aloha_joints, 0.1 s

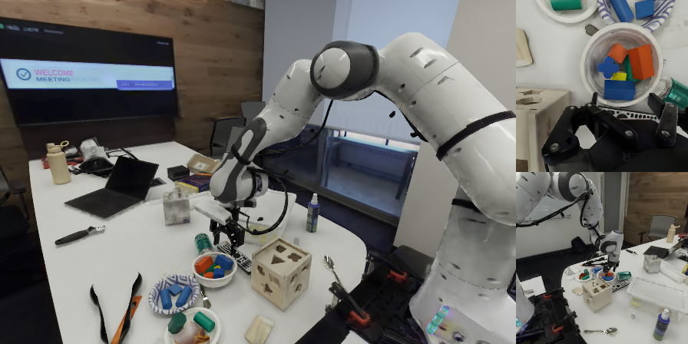R joints 9 49 4 -106 14 154 80, 599 167 107, -3 17 -98, 99 16 -1, 80. Camera -15 572 669, 70 -63 -35, -66 -75 3
[0.164, 0.851, 0.072, -1.848, 0.238, 2.681, 1.389, 0.91]

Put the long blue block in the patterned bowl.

[0.170, 0.871, 0.070, -1.842, 0.246, 2.699, 1.405, 0.92]
